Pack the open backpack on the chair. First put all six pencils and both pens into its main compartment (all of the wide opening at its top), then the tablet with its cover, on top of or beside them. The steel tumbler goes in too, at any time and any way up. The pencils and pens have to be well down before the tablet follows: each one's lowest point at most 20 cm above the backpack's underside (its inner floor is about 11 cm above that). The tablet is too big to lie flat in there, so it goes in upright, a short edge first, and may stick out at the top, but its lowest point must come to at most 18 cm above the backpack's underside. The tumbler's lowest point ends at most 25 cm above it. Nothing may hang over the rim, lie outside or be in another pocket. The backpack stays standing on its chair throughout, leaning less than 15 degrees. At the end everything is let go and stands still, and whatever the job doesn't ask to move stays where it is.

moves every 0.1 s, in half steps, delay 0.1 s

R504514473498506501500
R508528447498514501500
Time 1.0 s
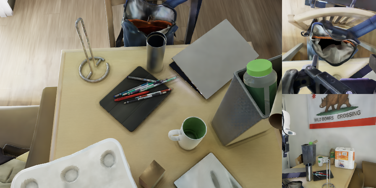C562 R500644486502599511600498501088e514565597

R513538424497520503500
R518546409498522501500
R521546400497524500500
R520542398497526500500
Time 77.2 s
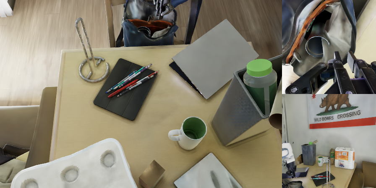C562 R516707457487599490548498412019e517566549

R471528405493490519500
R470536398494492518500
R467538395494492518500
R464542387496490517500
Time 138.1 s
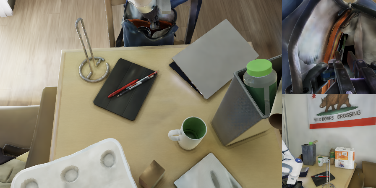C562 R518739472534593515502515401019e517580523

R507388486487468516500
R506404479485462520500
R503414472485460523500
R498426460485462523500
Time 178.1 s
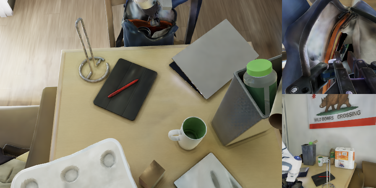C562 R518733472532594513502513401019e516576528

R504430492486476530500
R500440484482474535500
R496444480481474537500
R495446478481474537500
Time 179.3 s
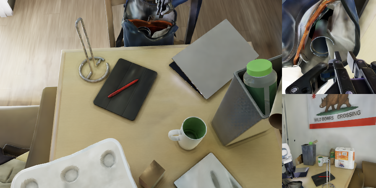C562 R517708461480597491537499407019e517565550

R462504417494488518500
R460516411496492517500
R458524405497492515500
R455526399497492515500
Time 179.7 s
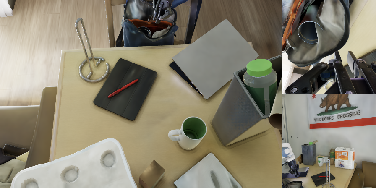C562 R513706451473595484543497410019e518567546

R450530393499492514500
R447534388497490513500
R441534385499490511500
R450530412500490510500
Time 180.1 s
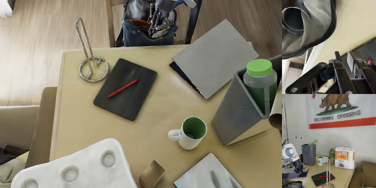C562 R509709438468593481544497410019e522572536

R452530410502490509500
R455532408502490509500
R453532399502490509500
R461530418502492506500
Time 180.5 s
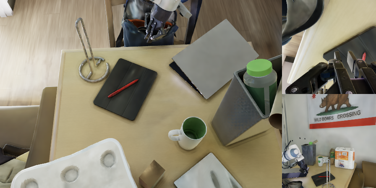C562 R504711428465591479546497411019e524576529

R463534414502492506500
R462538410502490506500
R458538399502490506500
R466536419503492503500
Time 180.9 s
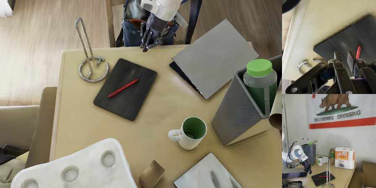C562 R499713418462590477547498412019e525582522

R464538416503492503500
R464538416503490503500
R463536414503490503500
R465536420503492503500
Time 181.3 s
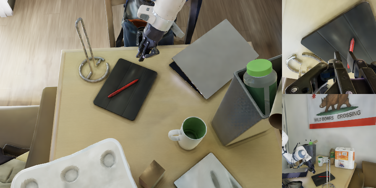C562 R495715408460588475549497413019e525588515

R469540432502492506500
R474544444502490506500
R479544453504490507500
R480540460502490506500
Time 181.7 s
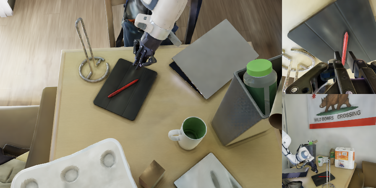C562 R491717399459587473551497414019e525594510

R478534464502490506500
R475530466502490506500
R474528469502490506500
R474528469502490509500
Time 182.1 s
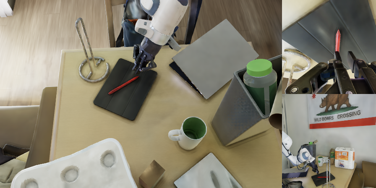C562 R491721396458586472552498415019e525598507

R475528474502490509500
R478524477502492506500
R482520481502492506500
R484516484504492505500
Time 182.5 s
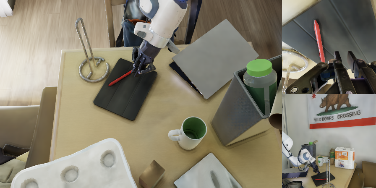C562 R490723394457585471553498415019e526601506

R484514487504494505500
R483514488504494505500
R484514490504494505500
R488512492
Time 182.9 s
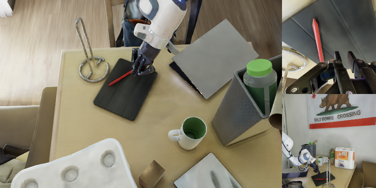C562 R489723392456585470554499416019e526602505

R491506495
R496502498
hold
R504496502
